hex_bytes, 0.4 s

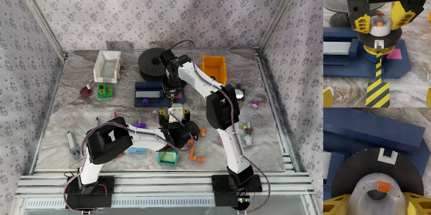R 40 860 599, -7 97 24, 96 0 27, 42. L 41 851 461, -4 33 94, 100 -2 4, 80. Camera 947, -1 87 49, 100 1 0

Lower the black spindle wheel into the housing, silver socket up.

7E880584E80C7F97FB951800800800800800800250
